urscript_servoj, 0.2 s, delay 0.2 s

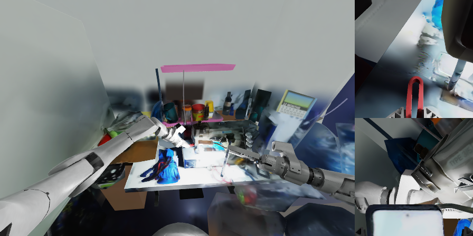R joints -93 -47 40 -113 83 -46 50, 400 -228 290, 54 84 -7, 52 -40 -75, 90. L joints 8 32 47 -97 -26 57 -34, 607 -50 116, 31 -62 -72, -89 -45 0, 15. Base. Camera 47 26 659, 87 0 -49, 0 -100 0
servoj([-1.6177, -0.8247, 0.6995, -1.9780, 1.4557, -0.8059, 0.8809]) # right
rq_move(63) # right
servoj([0.1351, 0.5522, 0.8135, -1.6906, -0.4615, 0.9928, -0.5978]) # left
rq_move(223) # left
set_base([0.000, 0.000, 0.0000])

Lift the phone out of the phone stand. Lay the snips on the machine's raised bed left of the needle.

servoj([-1.4302, -0.9758, 0.5170, -1.9493, 1.5282, -0.8471, 0.9935]) # right
rq_move(107) # right
servoj([0.1370, 0.5633, 0.8056, -1.7122, -0.4639, 1.0076, -0.5975]) # left
rq_move(188) # left
set_base([0.000, 0.000, -0.0003])
